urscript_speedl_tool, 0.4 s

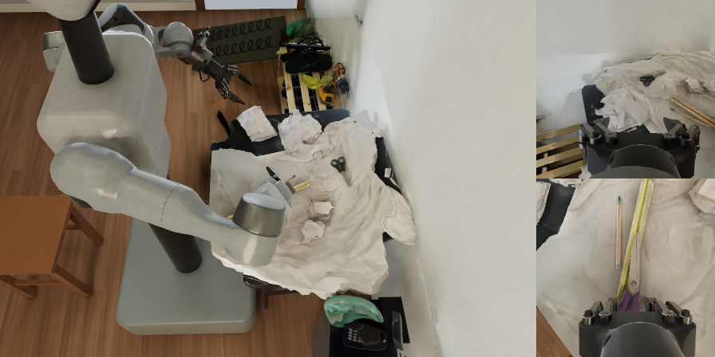R -22 1204 622, -13 91 38, 61 38 -70, 40. L -71 998 960, 77 61 -19, -26 2 -97, 89. Camera 1239, 0 85 53, 100 0 0

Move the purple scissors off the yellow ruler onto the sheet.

speedl(in_tool([-0.001, -0.002, 0.022, 0.00, 0.00, 0.00]), a=5) # right
rq_move(141) # right
speedl(in_tool([0.000, 0.000, 0.000, 0.00, 0.00, 0.00]), a=5) # left
rq_move(0) # left
